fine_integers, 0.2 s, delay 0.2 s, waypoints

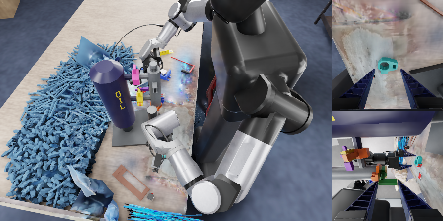R 298 -41 184, -4 100 3, -1 3 -100, 52. L 281 163 45, 0 0 -100, 97 -25 0, 69. Camera 278 469 887, -3 -53 -85, -100 5 0
29796,-4117,18350,-15404,-223,337,5151,28090,16262,4457,-24834,-19240,-38,6879

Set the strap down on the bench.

29865,-4048,18330,-15421,-227,341,5052,28045,16181,2751,-24880,-19225,35,6994
